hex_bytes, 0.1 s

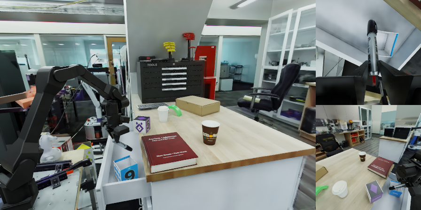R -221 371 688, 2 100 -2, 69 -3 -72, 17. Camera 414, -1 27 96, 100 3 0

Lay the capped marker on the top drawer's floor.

8816F581381084F8D4DD3
